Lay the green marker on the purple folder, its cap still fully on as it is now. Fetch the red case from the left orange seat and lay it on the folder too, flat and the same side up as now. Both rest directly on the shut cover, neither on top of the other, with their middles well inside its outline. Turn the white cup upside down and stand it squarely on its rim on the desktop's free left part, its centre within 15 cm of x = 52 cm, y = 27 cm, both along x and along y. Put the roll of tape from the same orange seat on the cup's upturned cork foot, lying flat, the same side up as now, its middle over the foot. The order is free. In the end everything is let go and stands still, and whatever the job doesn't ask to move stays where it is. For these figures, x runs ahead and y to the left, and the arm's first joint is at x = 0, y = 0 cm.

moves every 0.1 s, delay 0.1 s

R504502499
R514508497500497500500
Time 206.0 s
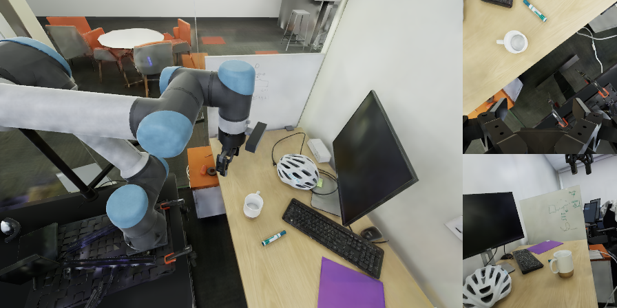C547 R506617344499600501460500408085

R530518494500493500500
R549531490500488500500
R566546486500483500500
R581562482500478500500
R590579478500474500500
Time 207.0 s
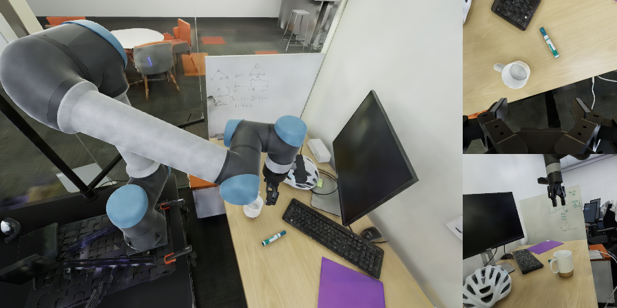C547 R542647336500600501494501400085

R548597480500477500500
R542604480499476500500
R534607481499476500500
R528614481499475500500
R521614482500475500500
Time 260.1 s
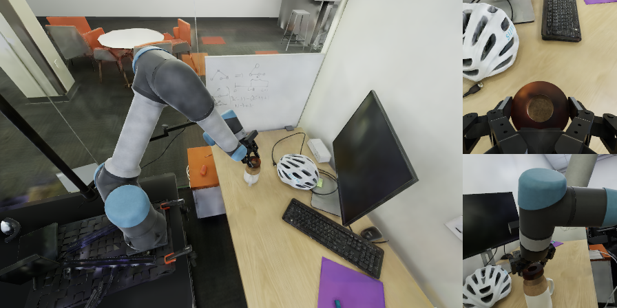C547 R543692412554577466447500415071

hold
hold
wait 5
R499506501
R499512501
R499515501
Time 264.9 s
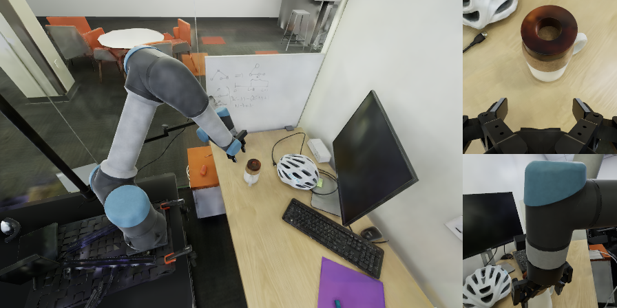C547 R522704430538591482444507418085

R401550545513507524500
R383552545512510529500
R371549542511512532500
R396538531508510526500
R386536529506511528500
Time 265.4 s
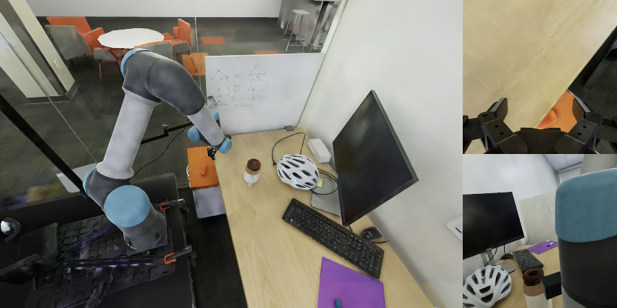C547 R489719445510599495435502424085

R385531524504512529500
R384527519502512529500
R394522515500512526500
R417516509499509521500
R444511504499506514500
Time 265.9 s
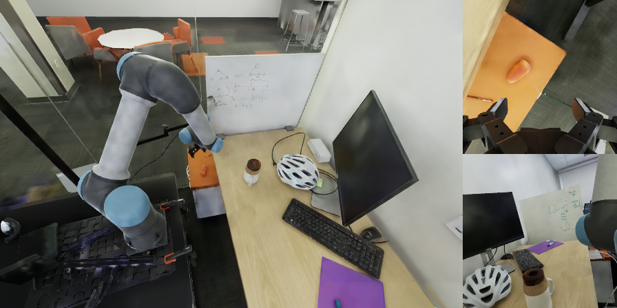C547 R456728453481598500428486432085

R467507501499504509500
R482505499499502505500
R491504498
R495503497
R497503497
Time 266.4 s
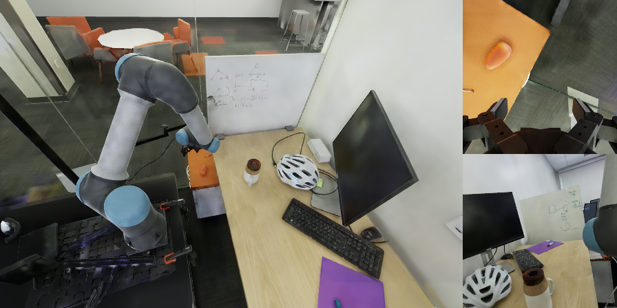C547 R445729455472596501427479435085

R498503498
R498502498
R499502498
hold
hold
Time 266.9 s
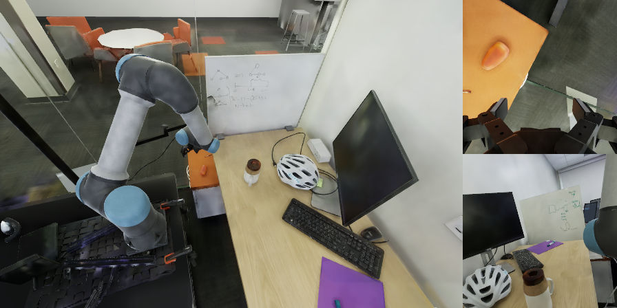C547 R444730454471596500427478435085

hold
R502501501
R504506504501503498500
R508514507503507497500
R513523511504511495500
R518533513506516494500
R523541515507521493500
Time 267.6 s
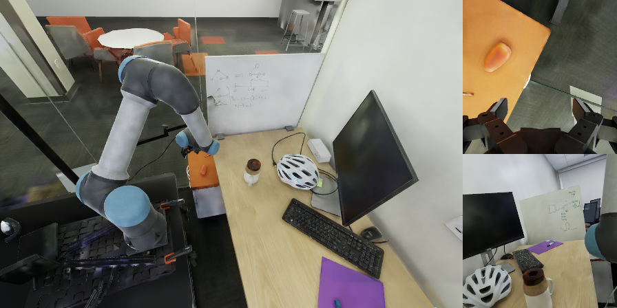C547 R445733455473596503424481438085

R526547515509525493500
R528551514511528493500
R529553512512531493500
R528553508513532493500
R527551504514533494500
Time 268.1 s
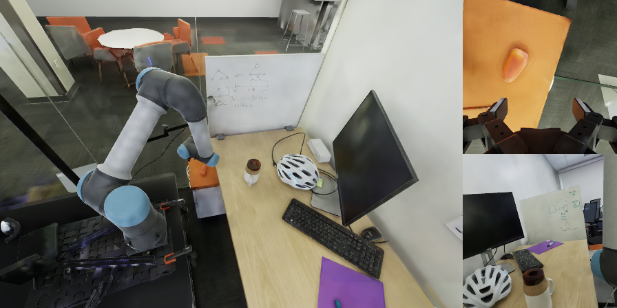C547 R452748460483597518409491459085

R525548500515533495500
R522543496516533496500
R519538493516532497500
R516532490516529498500
R514526488515526499500
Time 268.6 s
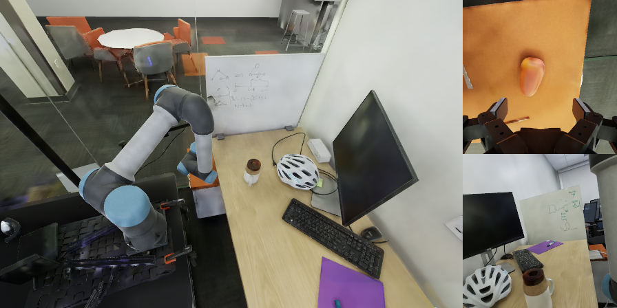C547 R459762460497593536400500491085

R511521488513523500500
R509515489511518500500
R506510491508514500500
R505506494506509500500
R504503496503505500500
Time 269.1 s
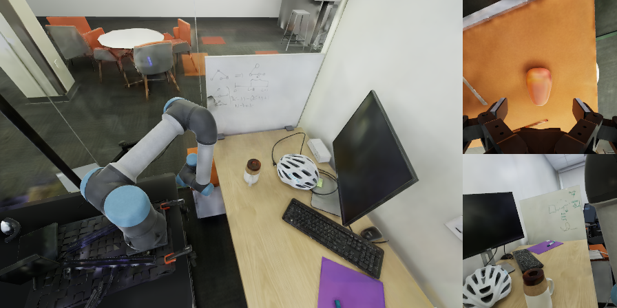C547 R461768457506588548401500513085

R503502498502503500500
R503501499
R502500500
R502500500
hold
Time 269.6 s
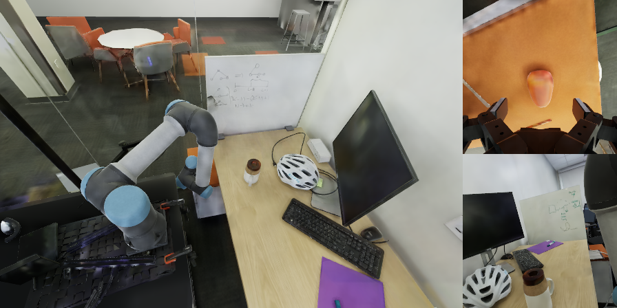C547 R462769456508587549401500516085

hold
hold
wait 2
R500505502500497500481
R500511504500495500481
R500517505500493500481
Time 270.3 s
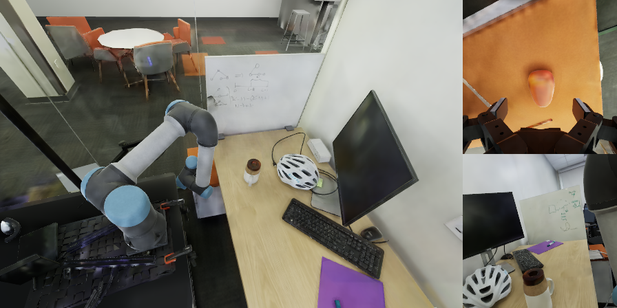C547 R462769456508587549401500516085

R500520506500492500490
R500522507500493500495
R499523509500495500500
R499522510500496500500
R499521510
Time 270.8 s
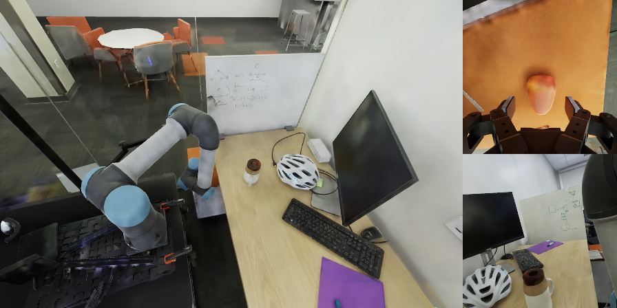C547 R463775458505587550400500509066

R499518509
R498515507
R498513506
R497510505
R497508504
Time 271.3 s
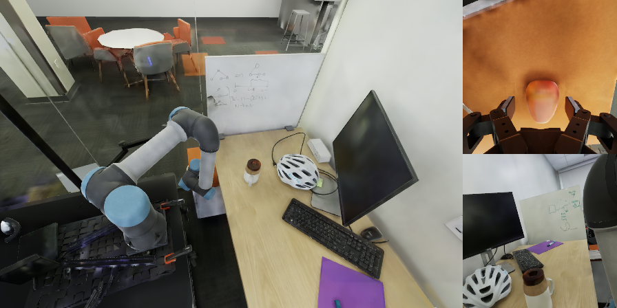C547 R463780460504586550400500508066

R497505503500499501460
R497503501500499501460
R497502501500499501460
R498501501
R498499500500499500460
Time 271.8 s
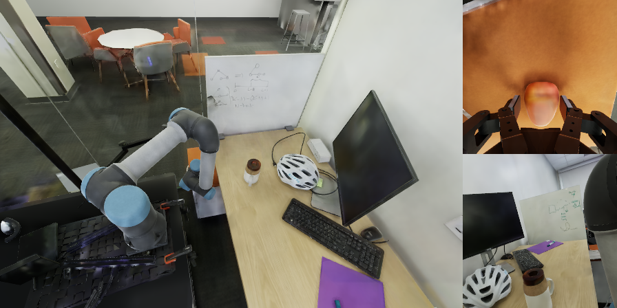C547 R463781461504586550400500507048

R498498500500500500460
R497492499500500500460
R496486499500500500460
R495480499
R495477500
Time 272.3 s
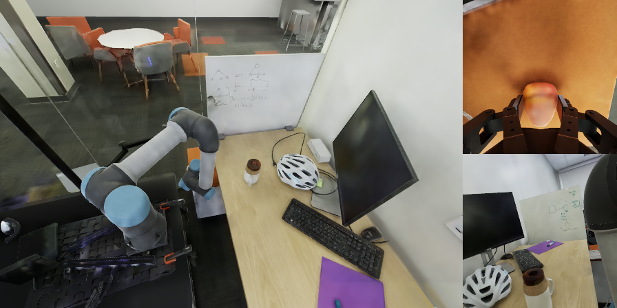C547 R462780461503587550400500507043

R494477500
R494479499
R495484500
R497488500
R498492501
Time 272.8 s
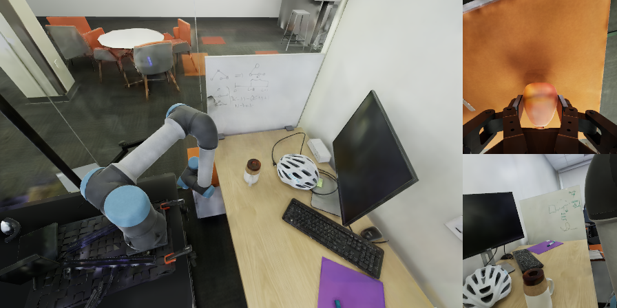C547 R460775460503587550400499507043

R499494501
R500495501
R500496501
R500496501
R500497501
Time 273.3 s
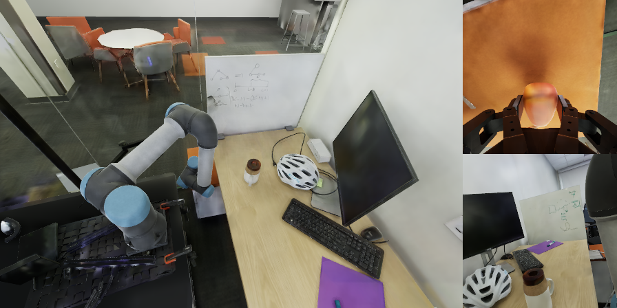C547 R460774460503587550400500507043

hold
hold
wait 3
R502497496499501503490
R507486484496506511490
R511468466493513523490
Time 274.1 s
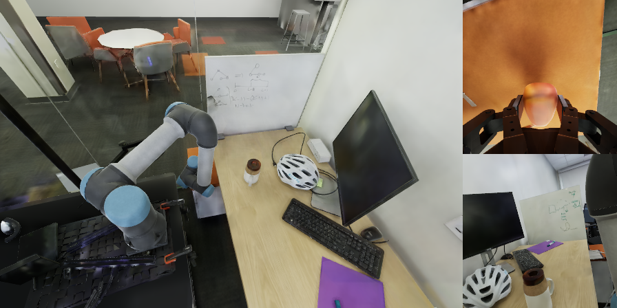C547 R460773460503587550400499507043

R512445446491521538490
R507421427490530551490
R497399416491537560490
R493415432494531549490
R484406434496534551490
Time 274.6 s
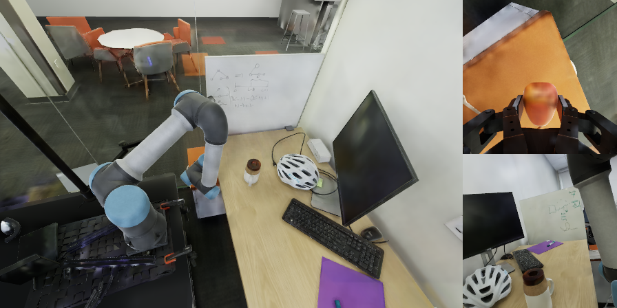C547 R463756444479587544412463530043

R477403441498535549490
R475405448499534547490
R477419459500529539490
R484443473501521527490
R490466484501513516490
